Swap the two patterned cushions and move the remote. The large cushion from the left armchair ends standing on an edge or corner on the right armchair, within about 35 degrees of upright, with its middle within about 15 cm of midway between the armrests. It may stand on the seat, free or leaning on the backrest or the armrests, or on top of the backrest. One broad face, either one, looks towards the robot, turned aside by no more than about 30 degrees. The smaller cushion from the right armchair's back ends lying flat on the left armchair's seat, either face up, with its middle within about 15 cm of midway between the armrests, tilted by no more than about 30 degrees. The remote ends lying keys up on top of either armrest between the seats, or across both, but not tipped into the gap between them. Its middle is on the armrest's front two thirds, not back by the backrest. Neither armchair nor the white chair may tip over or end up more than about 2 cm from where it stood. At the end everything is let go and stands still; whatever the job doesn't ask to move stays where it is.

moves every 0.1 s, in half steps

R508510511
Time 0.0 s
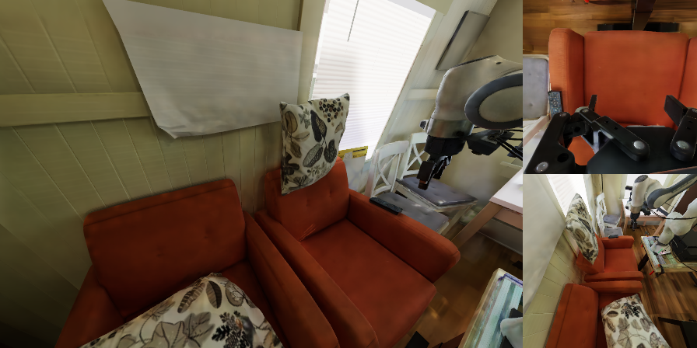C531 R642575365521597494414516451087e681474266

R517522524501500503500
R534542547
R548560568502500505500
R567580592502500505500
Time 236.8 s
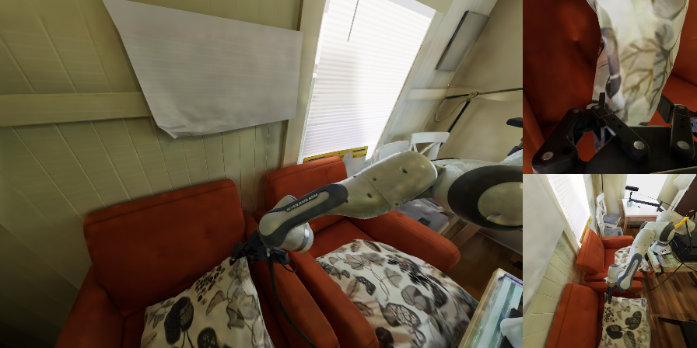C531 R480660344441578479426437474068e603543319

R506500501
R506500501
R506498501
R506498501
R504498500
R504496502
R502496501
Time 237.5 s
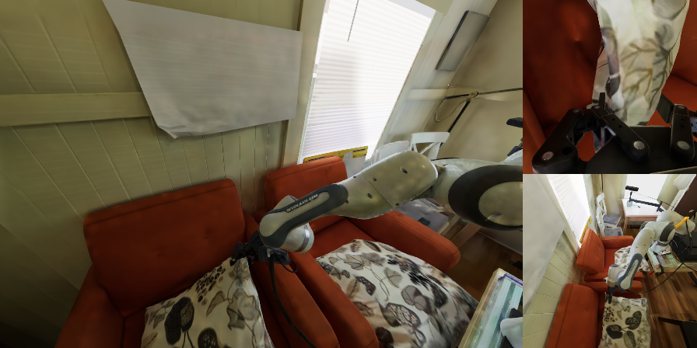C531 R480660344441578479426438474068e603543319

R502496501
hold
hold
hold
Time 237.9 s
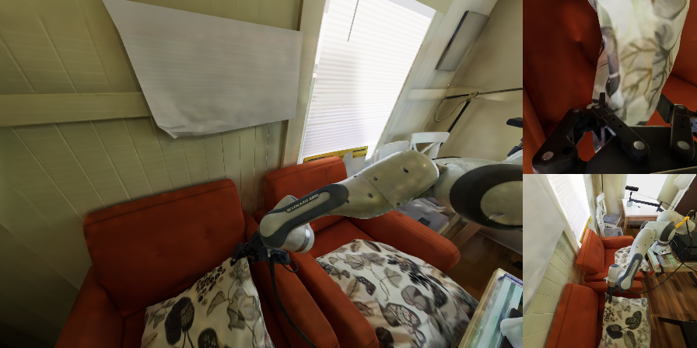C531 R480660344442579480426438473068e604543319

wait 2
R496512500496502507490
R494524499493502512490
R492524498493502512520
R491520500494500511520
R487516502495502509520
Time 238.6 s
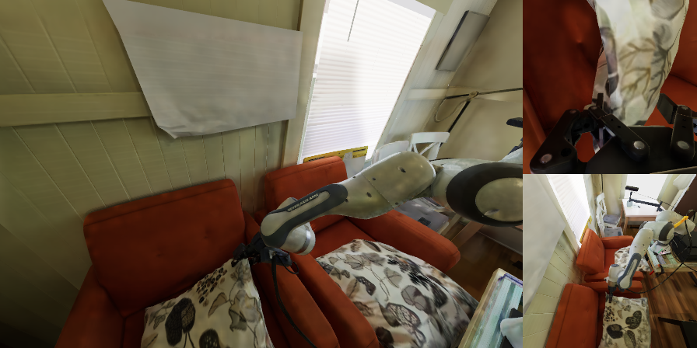C531 R482661344441578479427437474079e604544321

R484510501495500509514
R483506498495500509500
R482508500496500507500
R486510506496502507500
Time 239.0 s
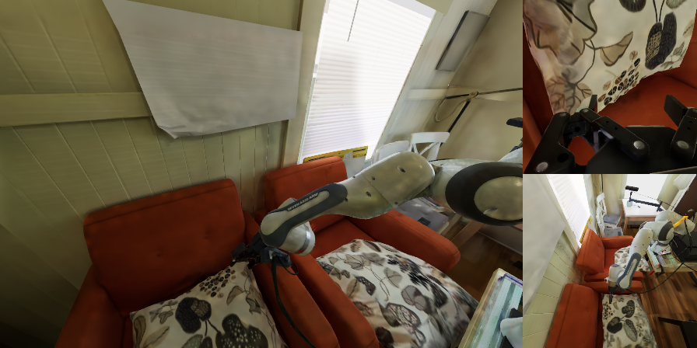C531 R481661343439576478428435475087e604544321

R490512511
R494510508
R495506504
hold
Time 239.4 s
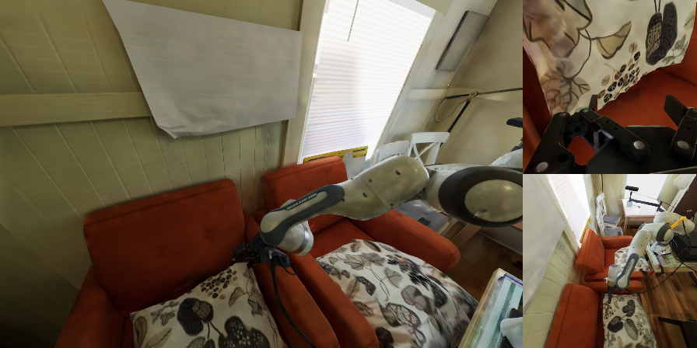C531 R480663344437575477429434476087e605547322

R497496496
R504490497
R510486498
R520476504
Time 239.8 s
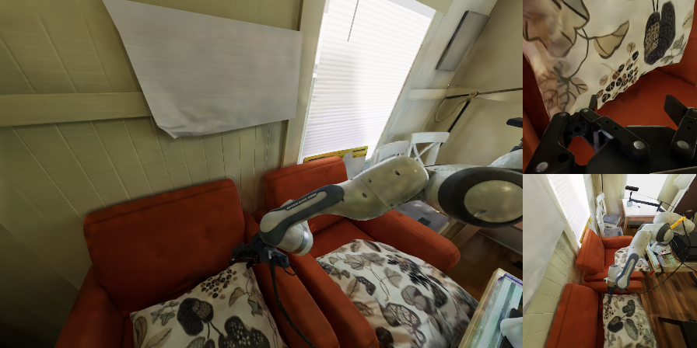C531 R479663344437574478430433476087e605547323

R529468506
R544452507
R558438506
R569426502501498494500
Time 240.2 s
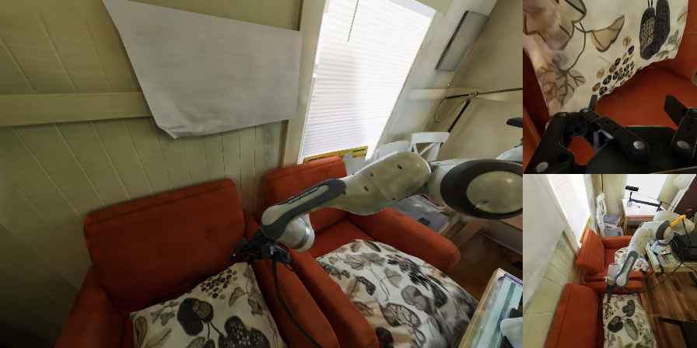C531 R480658347435573478431432477087e607544324

R576420497501496494500
R579420492502496492500
R582422486500496491500
R582428486500498491500
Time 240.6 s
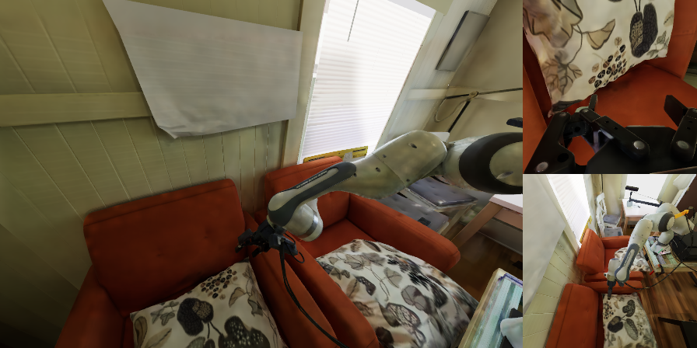C531 R486648348435573478431431477087e611533327

R579434487500498491500
R567454488502498492500
R557472487501498494500
R545486487501498494500
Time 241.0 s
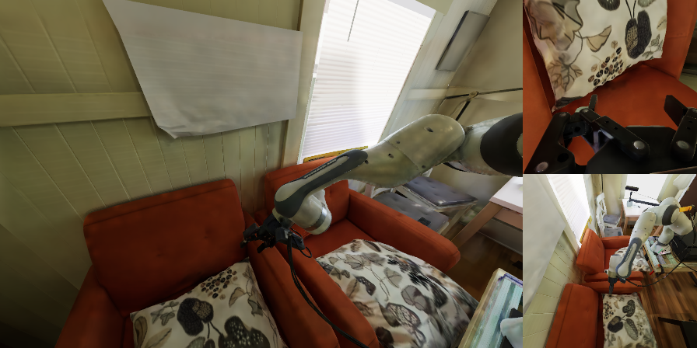C531 R490641348435573478431432476087e615525327

R538494488501498494500
R534494491501498494500
R532492494501498494500
R531492493
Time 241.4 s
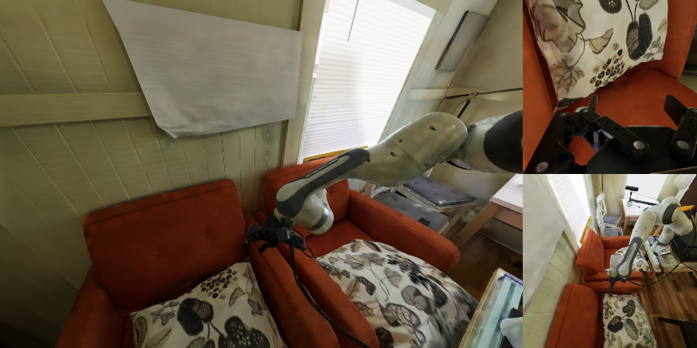C531 R492641347436574478430432476087e615523327

R526496493
R520502492
R512506495
R502506496
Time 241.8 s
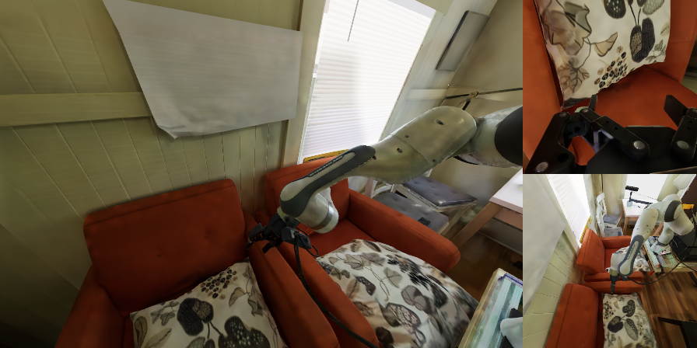C531 R495640347438575478429434475087e617520327

R496504498
R494502499
R491502500
R492502498
R491502500
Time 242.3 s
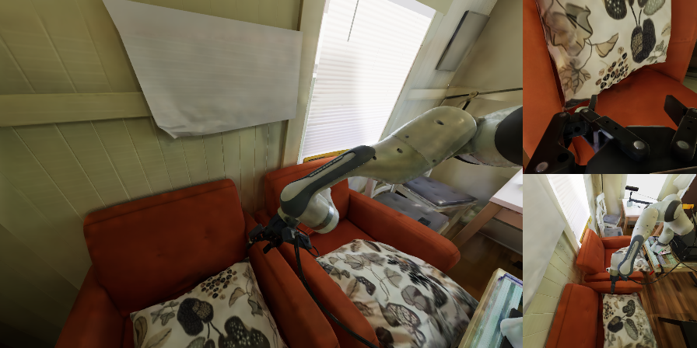C531 R496640346438575478429434475087e617520327

R493502501
R492502503
R492502503
R492502503
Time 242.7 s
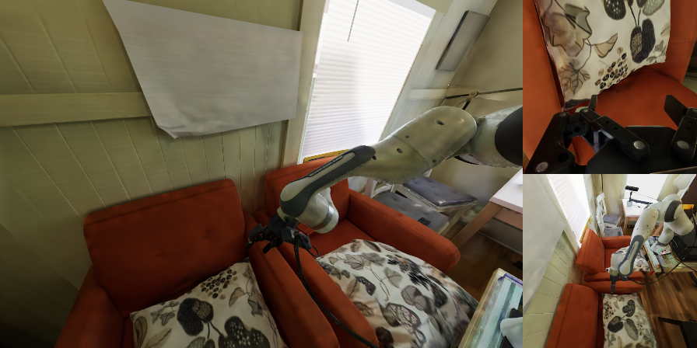C531 R495640346438575477429434476087e616520327

R495502502
R497504501
R499504502
R499506502
R499504502
R498504499
R498504499
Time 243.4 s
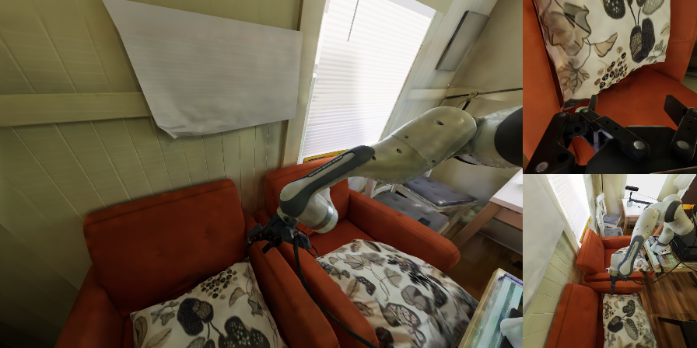C531 R495640347438575477429434476087e616520327

hold
hold
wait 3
R516490504502494501500
R531480510504488500500
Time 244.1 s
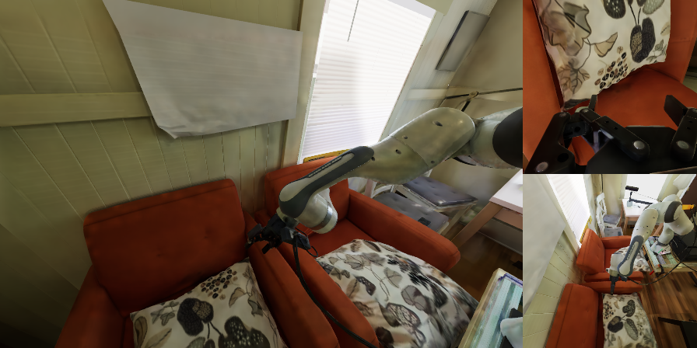C531 R495641347438575477429434475087e617520327

R564462520506476501500
R595444530507466499500
R633422538508456497500
R661408542511448497500
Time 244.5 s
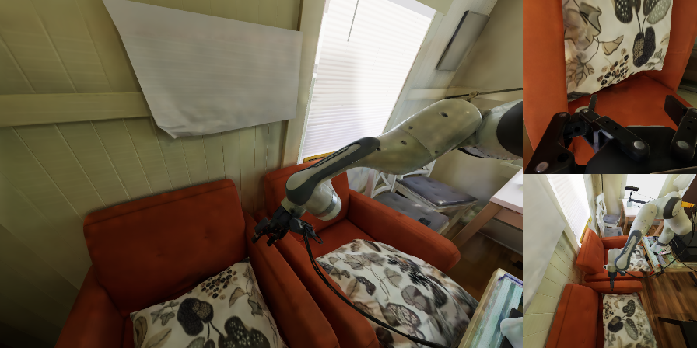C531 R503636352441575470435434463087e622516330

R678410539514444496500
R684418536514442494500
R682440532514442494500
R676458531514442494500
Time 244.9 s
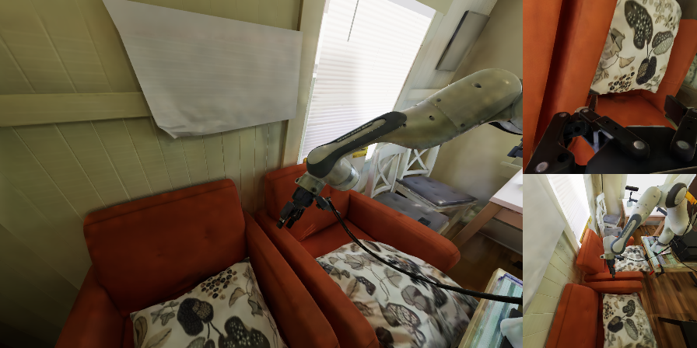C531 R525625361452577459448437442087e634505331

R666482533515442497500
R659500533515442497500
R652516537513442498500
R647522539513442498500
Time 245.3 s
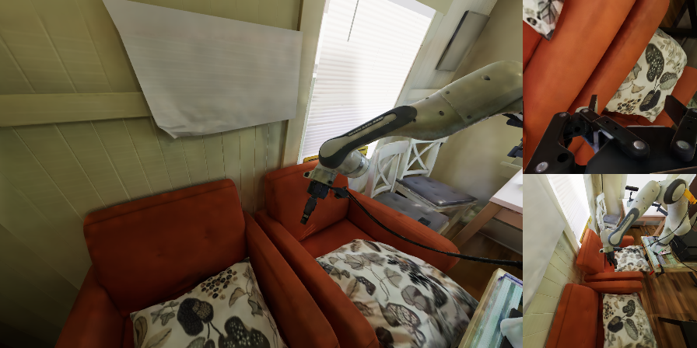C531 R547627368466581453466443425087e640502333

R641524542513442498500
R633524547512442499500
R629528552511442501500
R625534554511442501500
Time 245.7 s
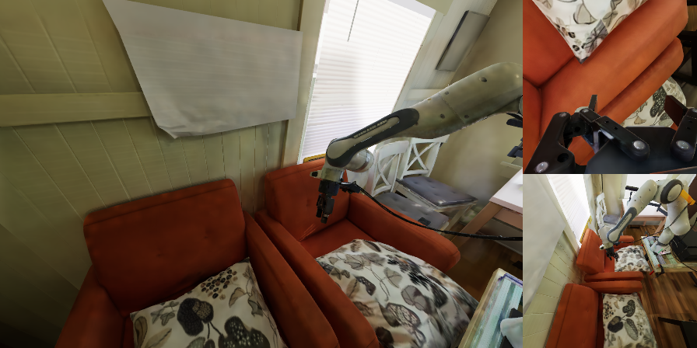C531 R567631375482585451489449415087e644503336

R621554557509442500500
R617570557509442500500
R603598554506444501500
R590618552504446500500
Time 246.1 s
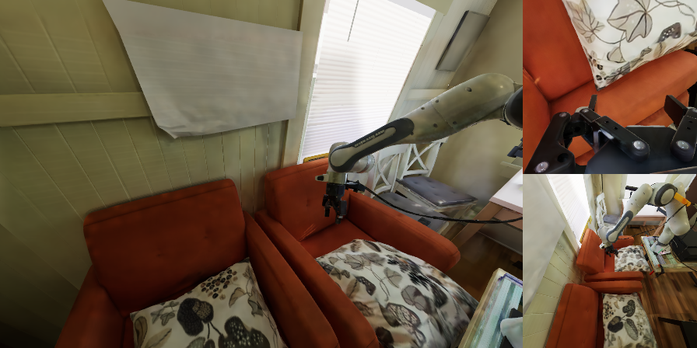C531 R585642384497588453513454412087e645508340

R568638547504454502500
R550650547504460502500
R534648543505466503500
R524640540505470503500
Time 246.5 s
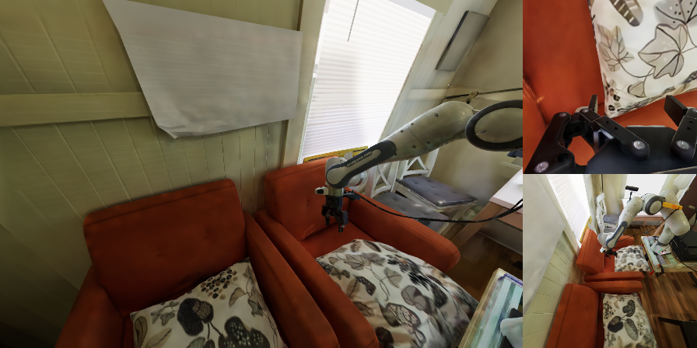C531 R594663389506589455530456415087e642522348

R515616535504476502500
R511594531504480500500
R507566526504484500500
R506546523504486500500
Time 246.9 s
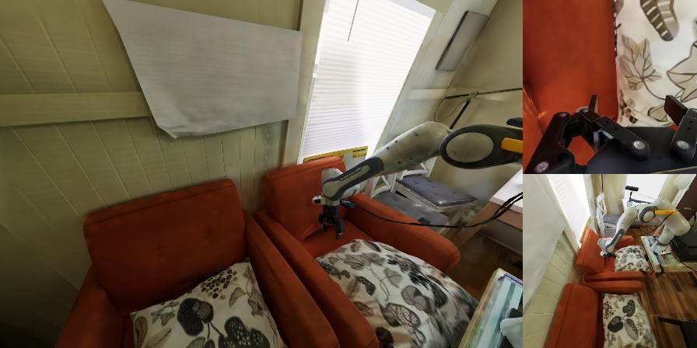C531 R595678392509590456536456418087e640534351

R504524518504490502500
R504508514504492502500
R505500512502492501500
R507498508502494501500
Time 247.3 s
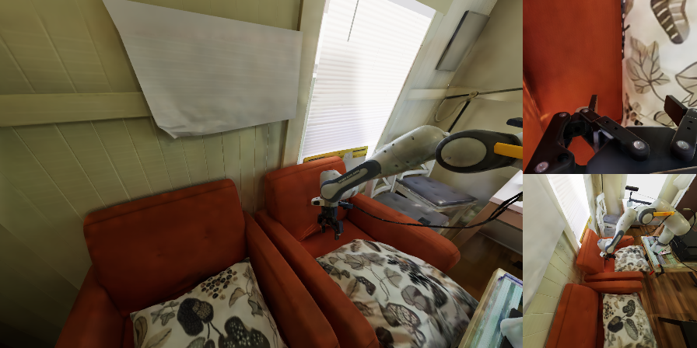C531 R595680393509590457538457418087e639537352

R506498505502494501500
R507500504
R507500504
R505500503
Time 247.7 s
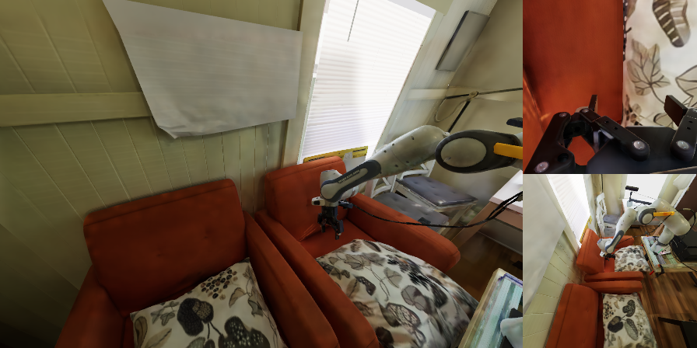C531 R596680394510590458540457419087e639537352

hold
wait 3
R503480495501504498500
R507460490500506496500
R516424482502512492500
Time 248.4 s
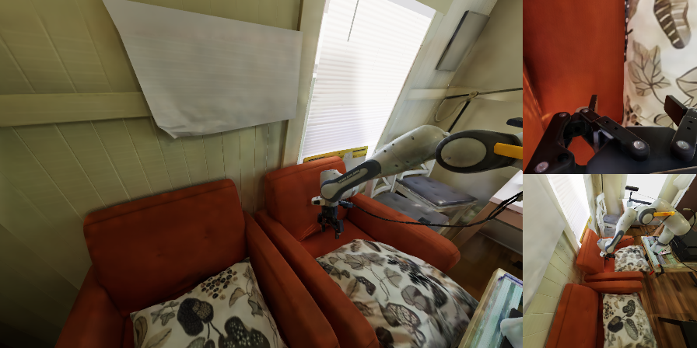C531 R596679395510590459540458418087e639535351

R524390472501518489500
R533354454501526485500
R542330441500532482500
R553330421500540479500
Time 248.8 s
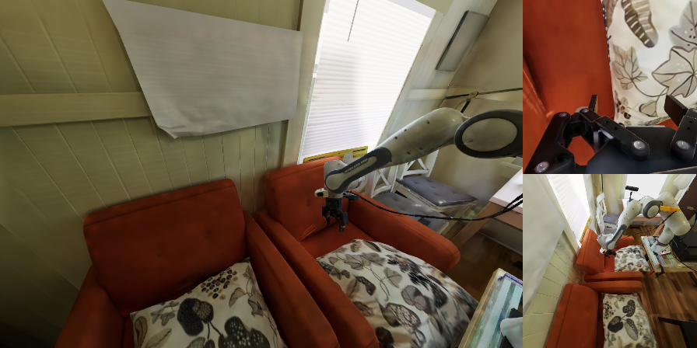C531 R599663394512591460529459414087e641522347

R558338406499548477500
R562374395500552475500
R563406388501556473500
R559438387501556473500
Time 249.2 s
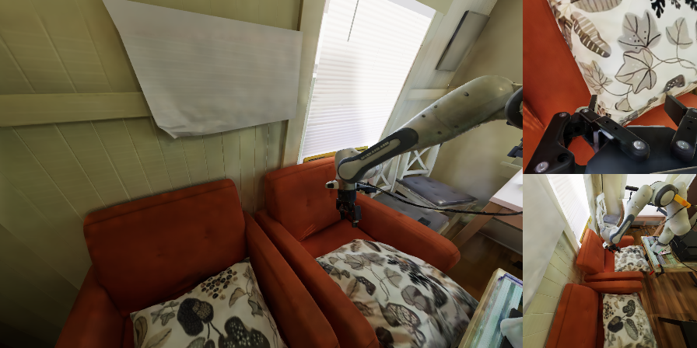C531 R607646384516590459504458409087e644504337

R556458389502558474500
R553468395503558477500
R550472400505558478500
R551470403506558476500
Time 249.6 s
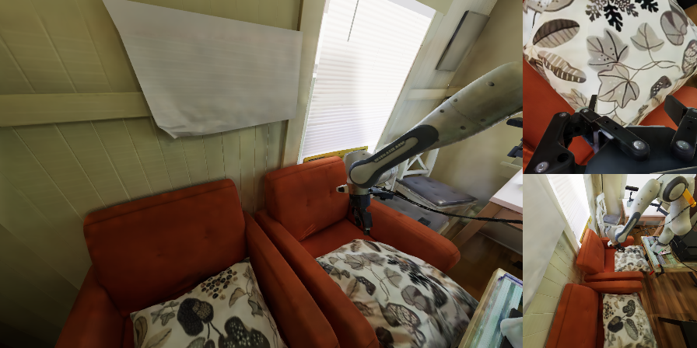C531 R616644371518588457476461411087e646496330

R549468402508558477500
R547466402508558477500
R547464402508558477500
R547464402508558477500
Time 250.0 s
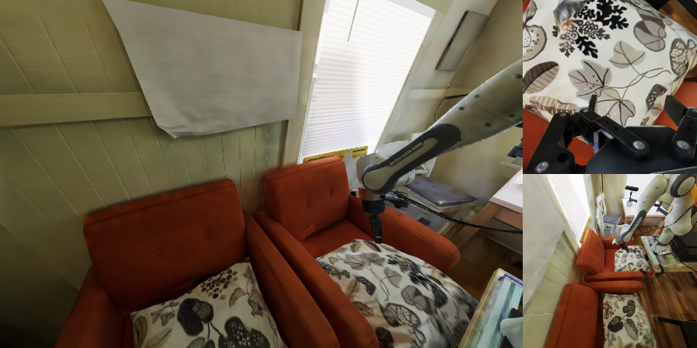C531 R624641360520587455449470419087e648490323

R547464402508558477500
R547466402507558479500
R546468400507558479500
R552480387508556480500
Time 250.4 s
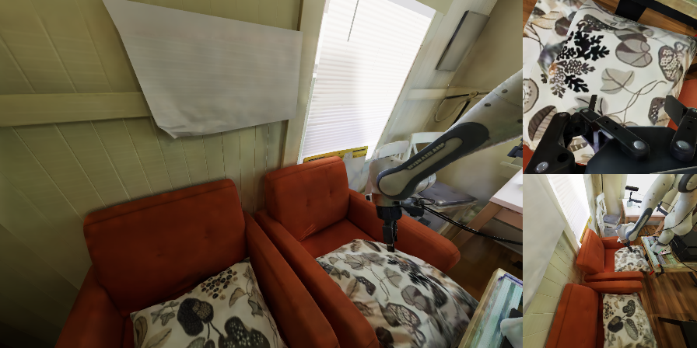C531 R632639349521586453427481434087e651485317

R559490375508554480500
R563512362508546484500
R564528353506538489500
R558540359505526494500
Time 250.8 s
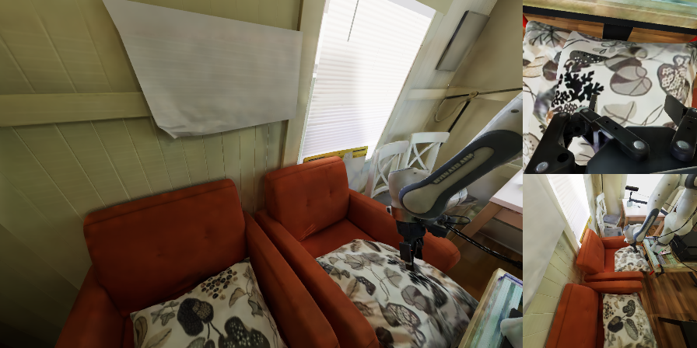C531 R642643332520585452416490447087e654482312

R554546370504518497500
R541540393503514499500
R531536410502512501500
R519528433500510500500
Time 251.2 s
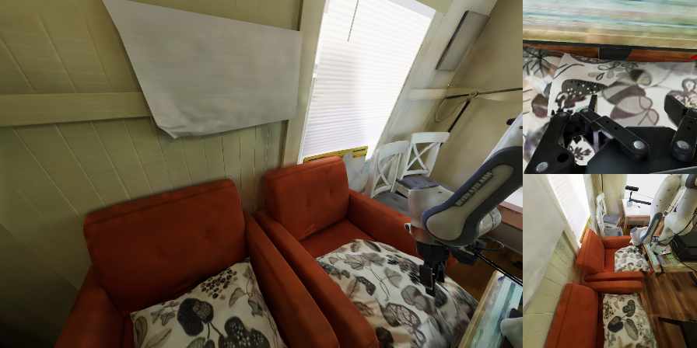C531 R650649317519586452413492451087e654482312

R514526448500508500500
R507518465499506502500
R501512476
R500506482
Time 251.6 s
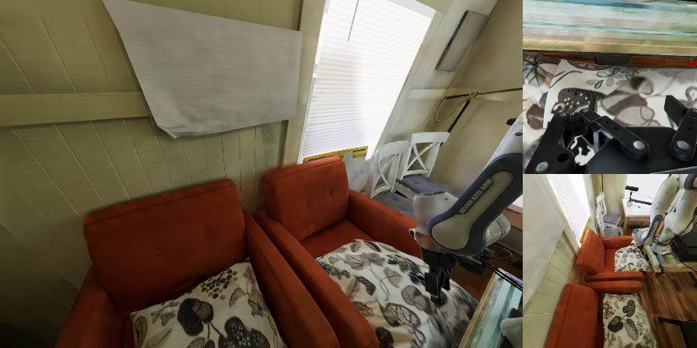C531 R651652314519586452413492451087e652483313

R499504484
R499504484499506502500
R500502487
R501502489
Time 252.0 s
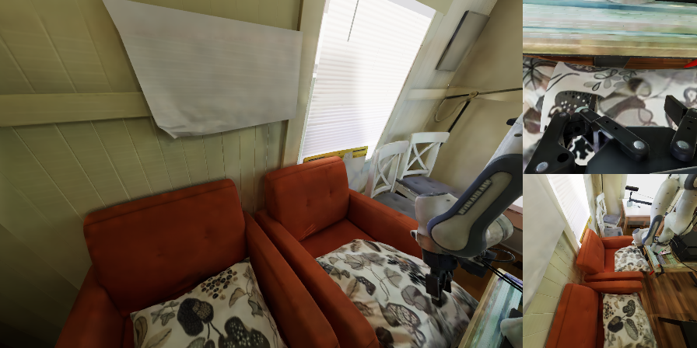C531 R651652312517586452412491453087e652483313

R502502496
hold
hold
hold
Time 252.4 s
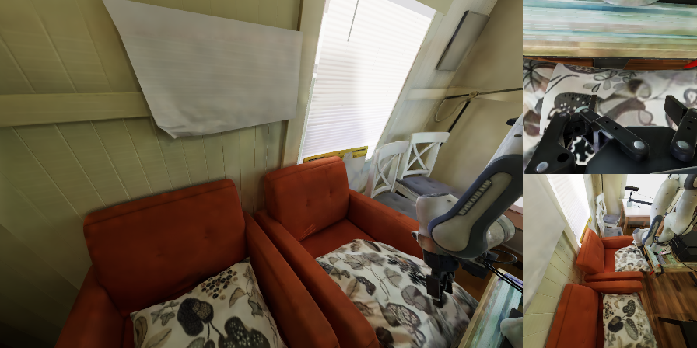C531 R651652312517586452412491454087e652483313

hold
hold
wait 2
R501504498
R504508493
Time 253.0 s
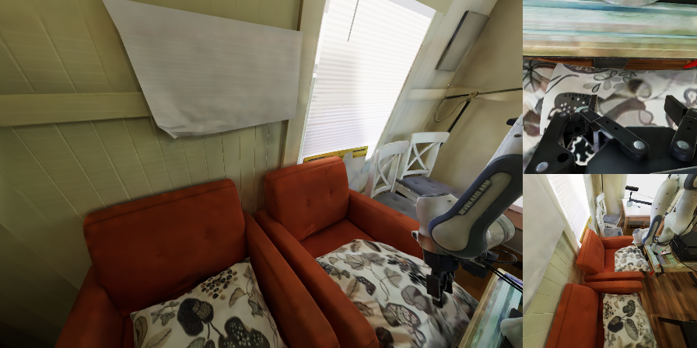C531 R651652312517586452412491454087e652483314

R506512489
R506512489
R507512488
R507512486
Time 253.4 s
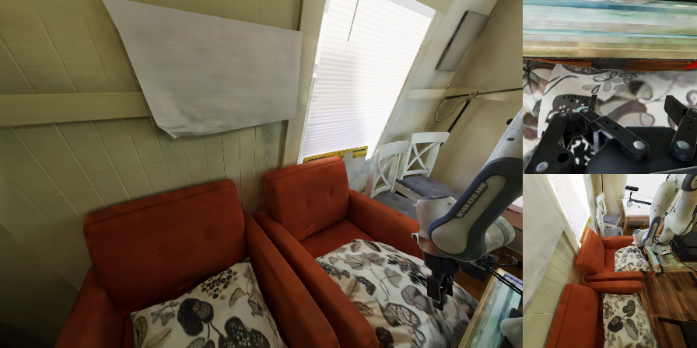C531 R652654311517586452412491454087e651484315

R507514486
R508510489
R509512487
R509512487
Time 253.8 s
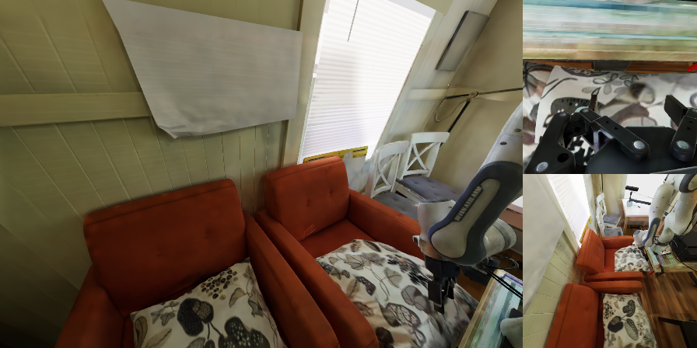C531 R652656309517586452412491454087e650486318

R508512484
R507510486
R508510489
R508510489
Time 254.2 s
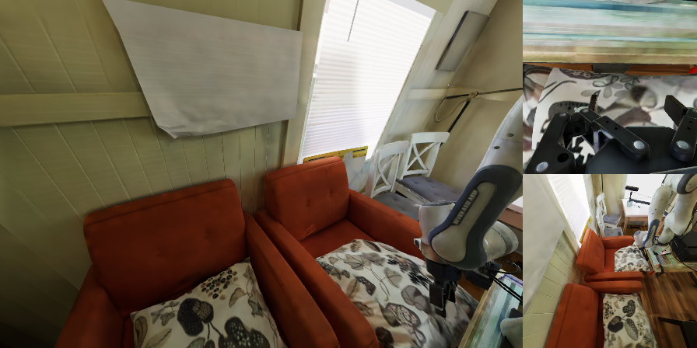C531 R653658308517586452412491454087e648488320

R509512487
R508510489
R508510489
R507512488e484512510
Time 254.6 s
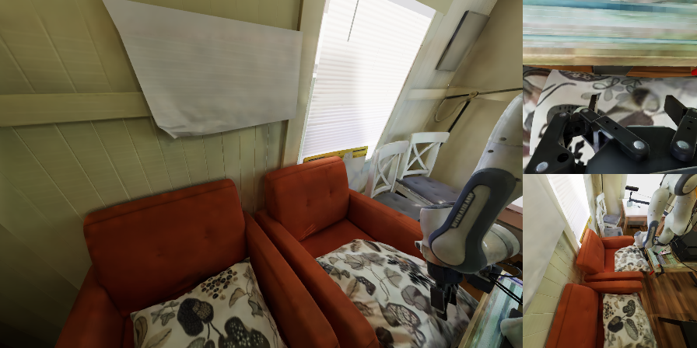C531 R654660306517586451412491454087e647489322

R507512486e483514511
R507514486
R507516486
R507516488
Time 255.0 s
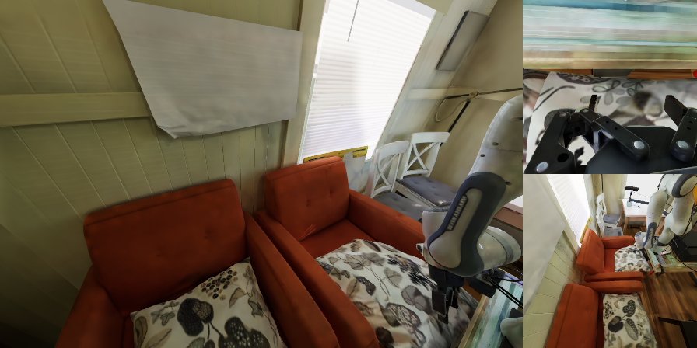C531 R655661305516586451412491454087e646491324

R507516488
R507516490
R506516492
R505518494
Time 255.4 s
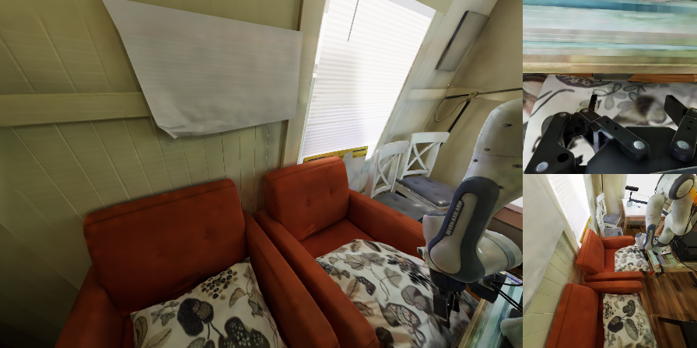C531 R656664303517586452412491453087e644494327

R504518493
R503518495
R501518494
R500520496e482524518
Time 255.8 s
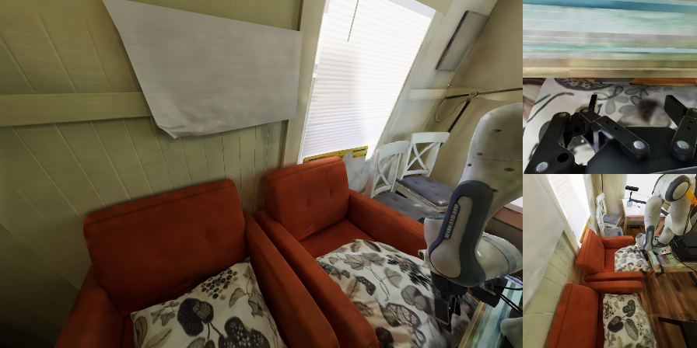C531 R657666302517586452412491454087e644497329

R499518497e483524516
R499520497
R499520497
R500520496
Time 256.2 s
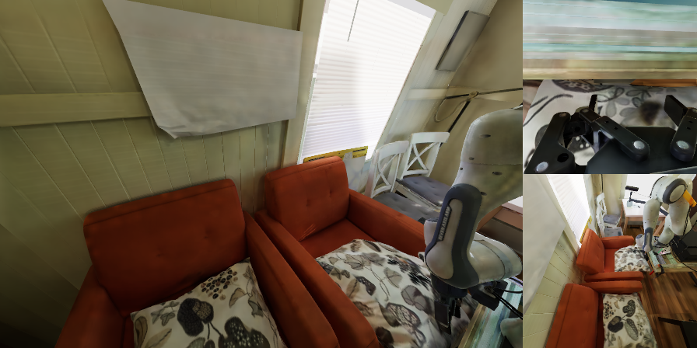C531 R657668301517586452412491454087e642500332

R500520496
R502520496
R502520496
R502520496
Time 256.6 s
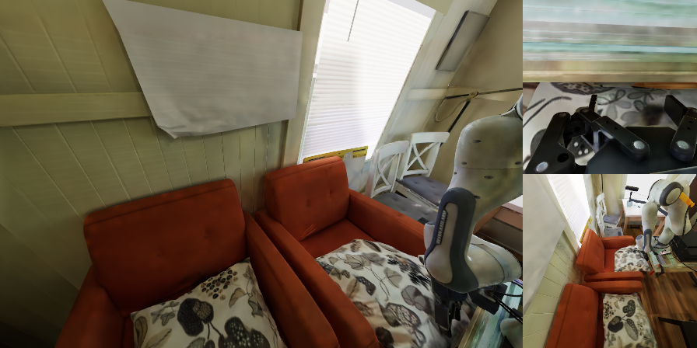C531 R658671300517586452412491453087e641503334

R502520496
R500520496
R498514499
R497510501e489512503
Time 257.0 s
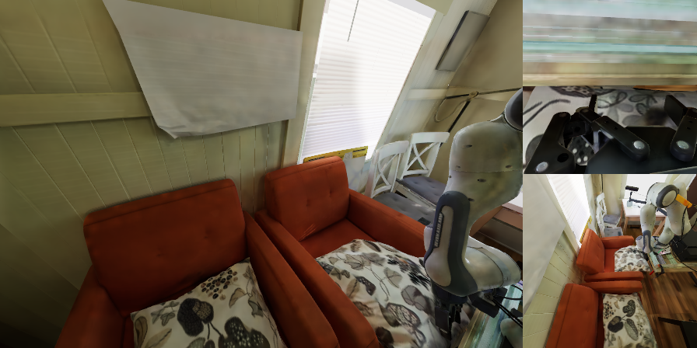C531 R658673299517586451412491454087e641506337

R498506504
R497502505
R496502503
hold
